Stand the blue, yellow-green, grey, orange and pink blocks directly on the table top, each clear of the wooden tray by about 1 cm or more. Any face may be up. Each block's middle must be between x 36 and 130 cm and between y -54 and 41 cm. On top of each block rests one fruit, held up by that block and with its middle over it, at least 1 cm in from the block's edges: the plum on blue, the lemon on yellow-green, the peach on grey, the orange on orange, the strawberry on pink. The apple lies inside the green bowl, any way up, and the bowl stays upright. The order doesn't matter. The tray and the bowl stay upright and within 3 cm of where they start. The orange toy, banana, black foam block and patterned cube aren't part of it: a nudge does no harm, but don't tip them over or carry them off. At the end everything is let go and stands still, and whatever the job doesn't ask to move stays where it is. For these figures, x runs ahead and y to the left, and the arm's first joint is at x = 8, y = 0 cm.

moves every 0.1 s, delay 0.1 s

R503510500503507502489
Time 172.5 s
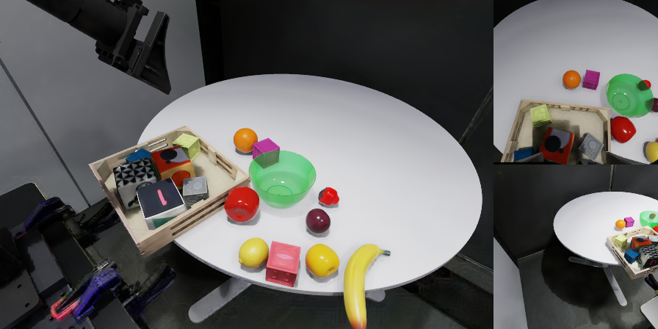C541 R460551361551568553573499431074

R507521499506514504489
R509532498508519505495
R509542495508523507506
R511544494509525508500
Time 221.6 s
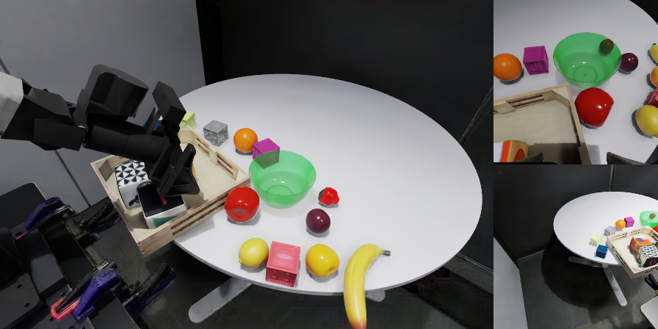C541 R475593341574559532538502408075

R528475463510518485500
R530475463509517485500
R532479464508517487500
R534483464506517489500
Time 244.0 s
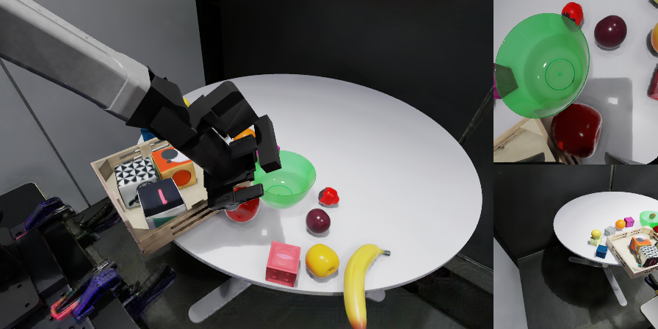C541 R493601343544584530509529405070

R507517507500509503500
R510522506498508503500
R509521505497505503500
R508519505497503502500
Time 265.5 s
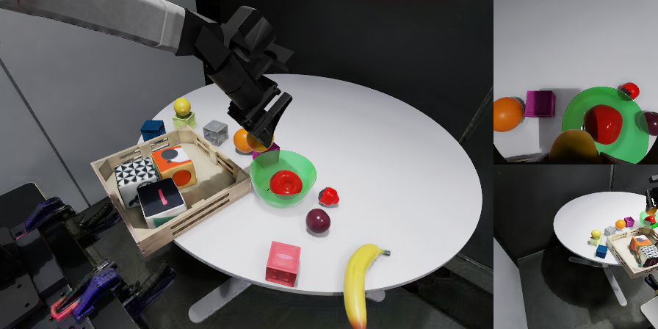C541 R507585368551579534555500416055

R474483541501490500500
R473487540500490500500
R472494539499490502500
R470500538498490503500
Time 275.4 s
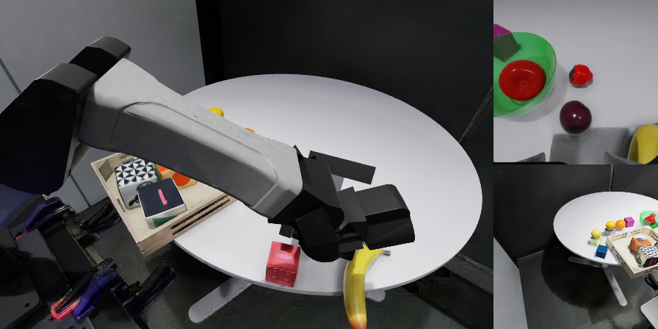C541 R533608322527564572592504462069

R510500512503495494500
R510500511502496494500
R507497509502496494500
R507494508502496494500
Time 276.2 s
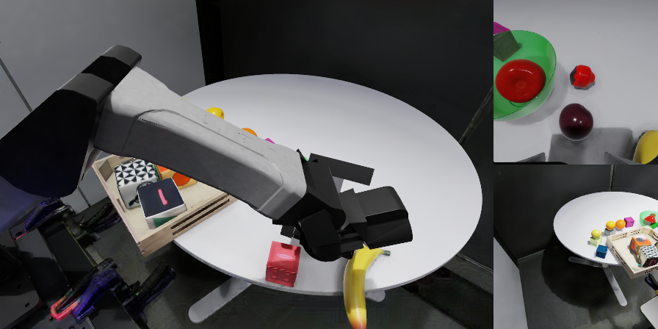C541 R534610324526563574593504464069

R506495505502498495500
R505496503501499496500
R503497501
hold
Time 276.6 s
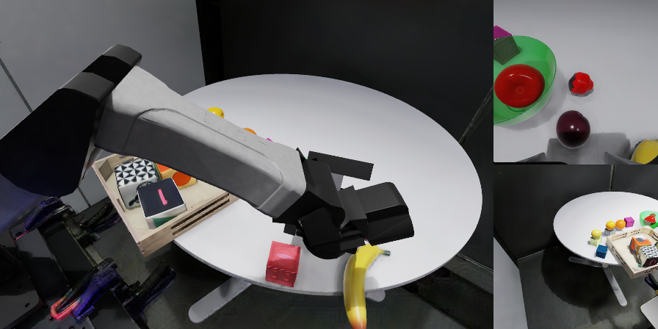C541 R536609326527560575594500466069

R498500499
R498500499
R497500499
R497500499
R497500499
R497500499
R498500499
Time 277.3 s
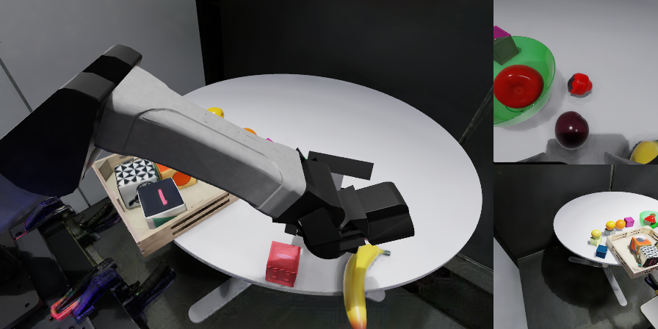C541 R536609326527560575594500466069

hold
R500498499
R500498499
R500498500
R500498500
R500498500
R500498499
R500497499
R502499502500496500500
R503501505500491501500
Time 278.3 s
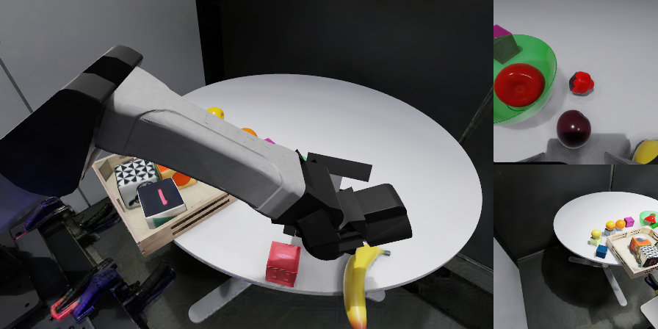C541 R535610326527561575594500466069

R505502508500488501500
R503510511500486503500
R492525515500485507500
R484534519500485510500
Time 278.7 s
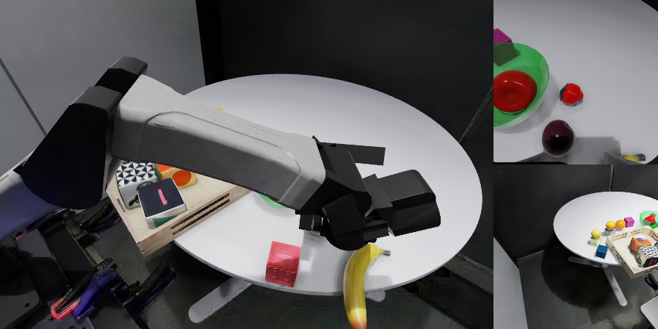C541 R542604327525559577596492475069

R480533517500488510500
R480528515500491510500
R484522512501494508500
R491518510501495505500
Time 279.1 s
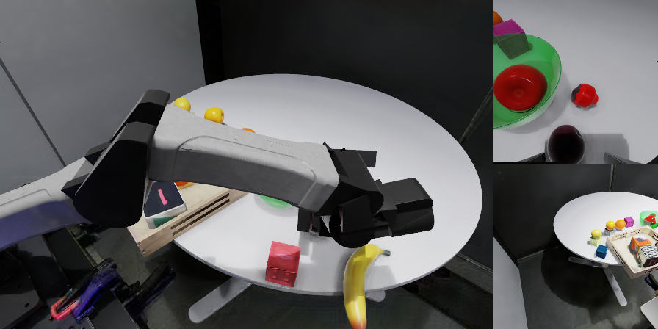C541 R540610331514561578599496485069

R492518509501496505500
R493520510501497505500
R492521511501497505500
R491521511501497505500
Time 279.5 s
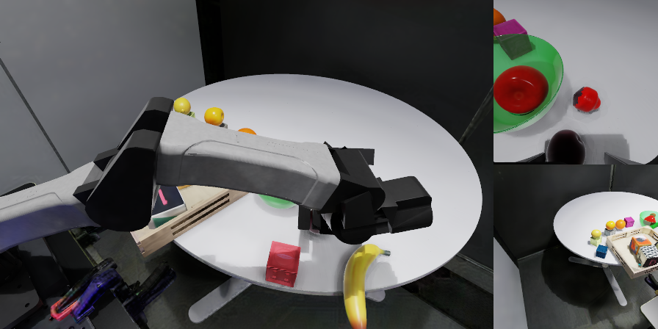C541 R540611333512561578599496488069

R492520509501497505500
R493519506501498505500
R494518504501499504500
R493516502501499505500
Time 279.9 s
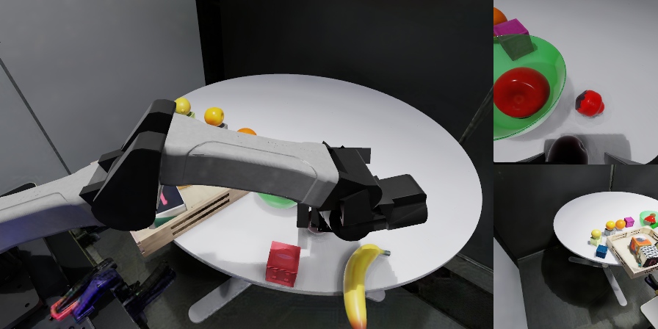C541 R540612335511561579599496489069

R493516502501499505500
R493515503501499504500
R493514502501499504500
R494510502500499503500
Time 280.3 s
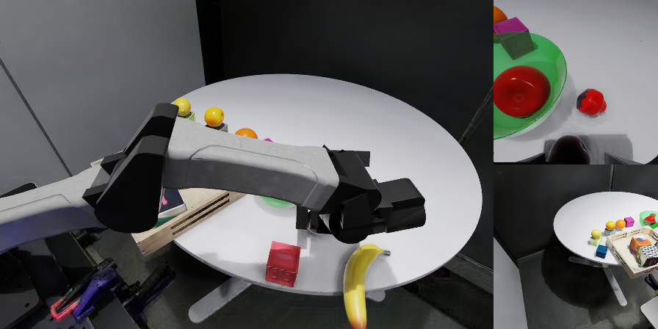C541 R540614335510561579599497489069

R495508501500499503500
R496506501
hold
R502495501
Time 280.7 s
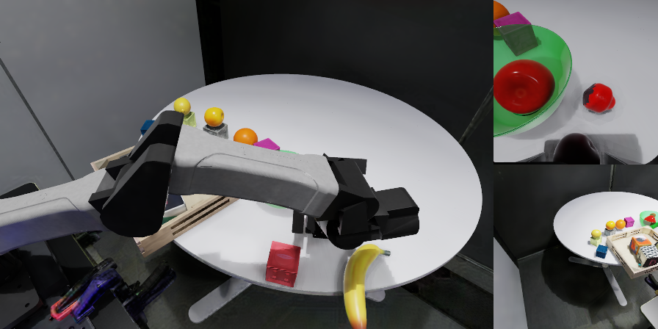C541 R537618335506561579599502490069

R504492501
R504493500
R503495500
R503495500
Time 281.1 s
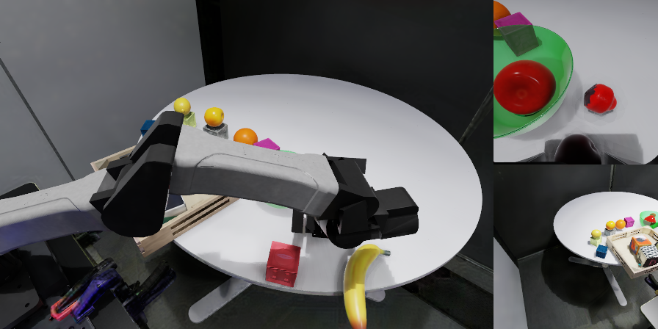C541 R537617335507561579600502490069

R503495499
R503495499
R502497499
R500498500
hold
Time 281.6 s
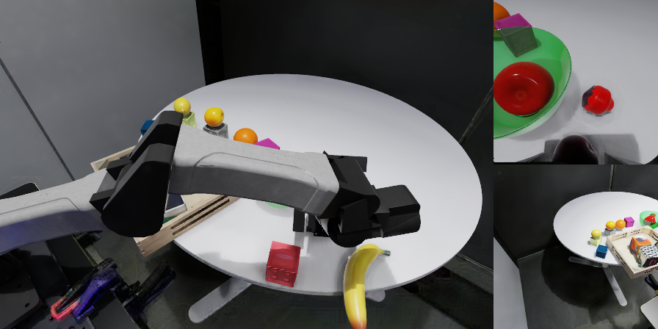C541 R538616336507561579600501490069

hold
R500499499500500500495
R500499499500500500495
R500499500500500500489
R500499499500500500489
R500499499500500500495
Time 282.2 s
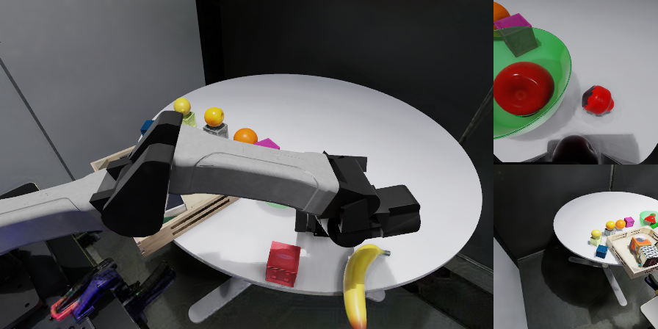C541 R538616336507561579600500491051

R500499499500500500489
R500499500500500500489
R500499500500501500489
R500499500500501500489
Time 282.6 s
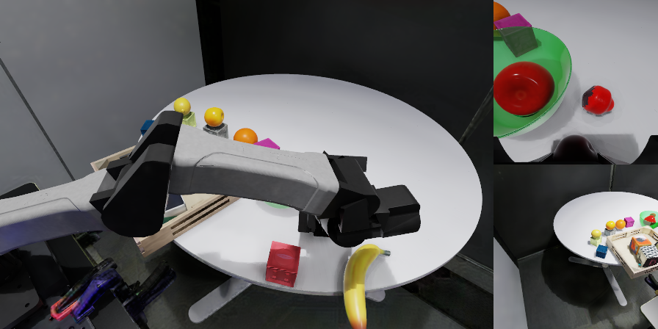C541 R538616336507561579600500491049

R500499500500500500495
R500499499500500500495
R500499499500501500495
R500499500500501500505
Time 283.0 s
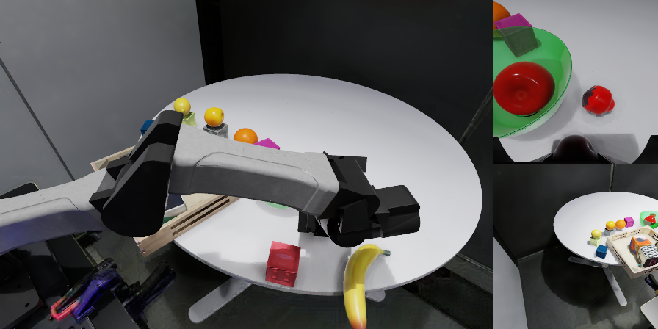C541 R538616336507561579600501491049

R499487493500502499500
R500475485500503499500
R501464479499506497500
R504454474498508496500
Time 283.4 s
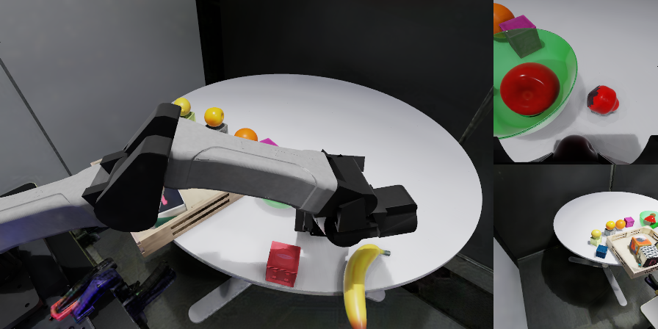C541 R536615335506561579600502490049

R504450469497511495500
R509450469495512493500
R504455471494513494500
R502458475493514495500
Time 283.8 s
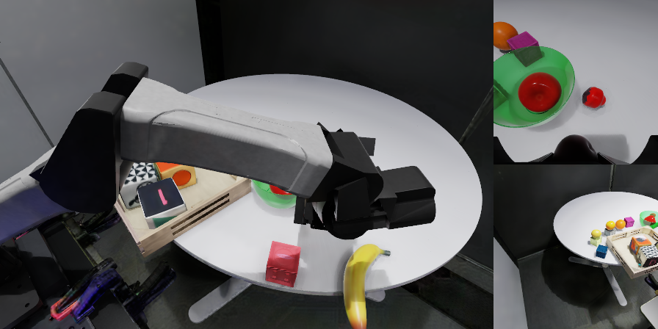C541 R535598327516562577598499481049

R495463483493513496500
R490464489493512496500
R485471499493510497500
R481476509494509497500
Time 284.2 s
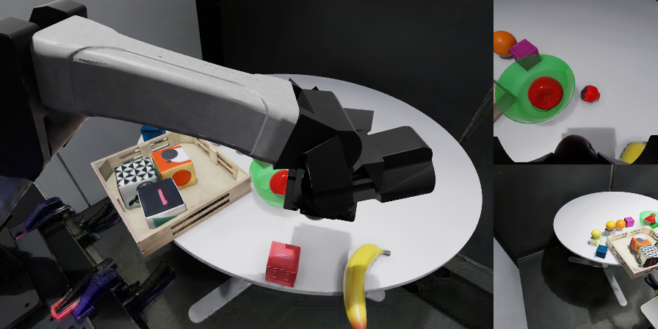C541 R529589324522565573596498473049

R480486518494507498500
R479493527494505499500
R481496529495504498500
R481498527495505498500
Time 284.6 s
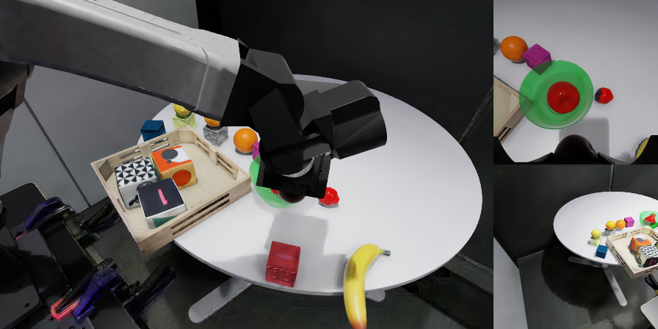C541 R519585331523569569595498470049

R481497525495506497500
R483495525496506496500
R484494526497505495500
R483494527497505495500
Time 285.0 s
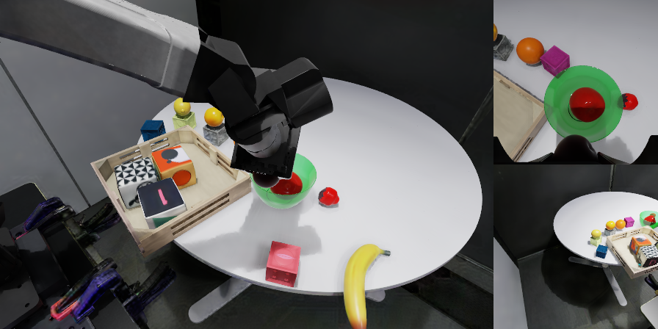C541 R508585341522572566595499470049

R483495527498505495500
R482496527498505495500
R482496528499505494500
R482496528499505494500
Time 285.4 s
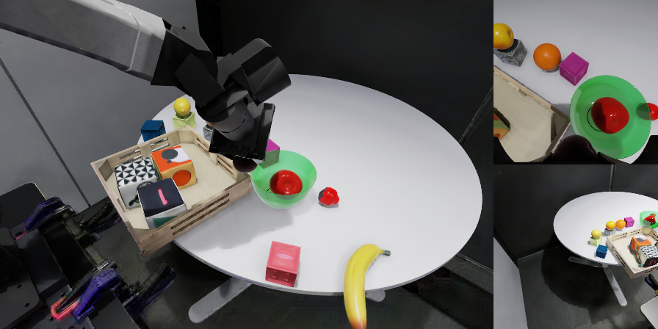C541 R498585350522574564595497470049

R483495528500505494500
R483495529501504494500
R483495529502504493500
R482495529503504494500
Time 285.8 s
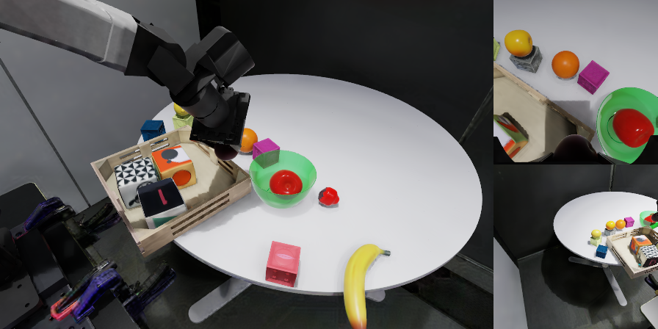C541 R488585360523574564596495471049

R481495530503505494500
R482494531504505494500
R482494531505505494500
R482494531506504494500
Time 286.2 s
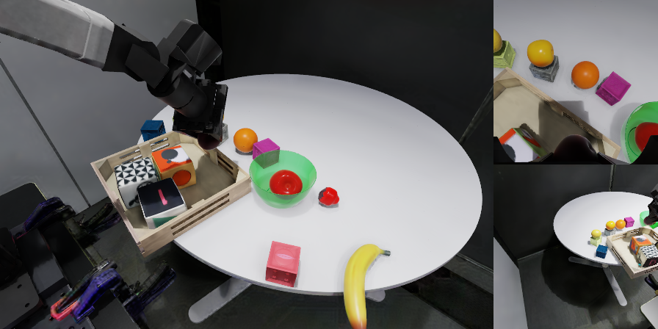C541 R478585370524572565596493473049

R482494531506505495500
R481494532507504495500
R481493533508504495500
R480493532508504496500
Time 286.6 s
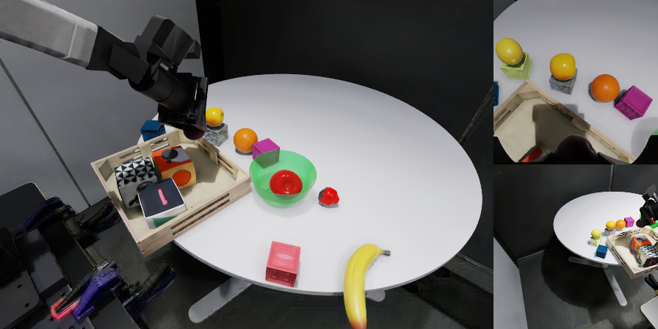C541 R467586381524569568596491474049

R480493532509505496500
R480492533509505497500
R480492533510505498500
R480491534510505498500
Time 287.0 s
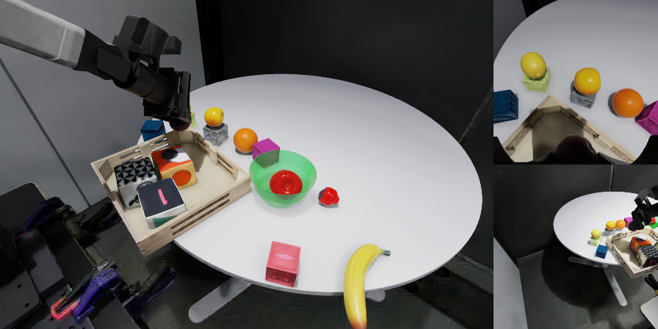C541 R458586389524565572597492476049

R480491535511506498500
R479492536512505499500
R480492538513505500500
R481492538513506500500
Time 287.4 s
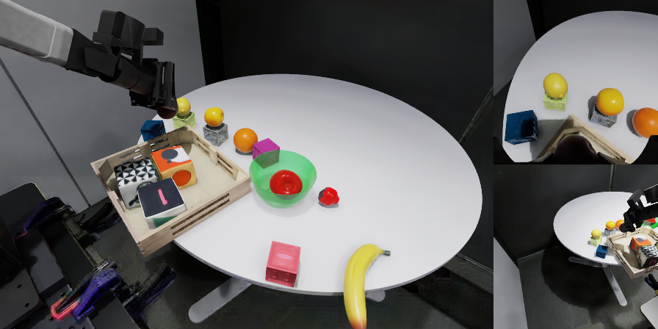C541 R449583400524558578597493476049

R490497528510506500500
R489501529509506502500
R488502531509506503500
R492504526507505502500
